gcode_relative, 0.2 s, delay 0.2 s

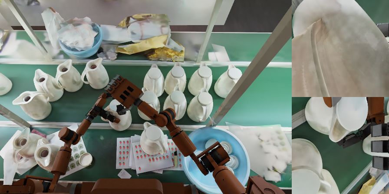R 532 111 233, -3 -11 -99, -100 4 3, 89, tips -132 -40 141, -193 -141 128, -171 -172 123, -145 -197 111. L 519 140 128, -49 -76 -42, 76 -15 -63, 65, tips -124 16 151, -174 141 116, -148 168 117, -114 185 102. Camera 27 -47 1271, 47 2 -88, 1 -100 -2

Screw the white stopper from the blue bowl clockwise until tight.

T1 G91 G1 X1.2 Y-0.7 Z5.3 A-0.1 B-0.1 C-0.1 S88.8
T2 G91 G1 X0.0 Y0.0 Z0.0 A0.0 B0.0 C0.0 S55.0
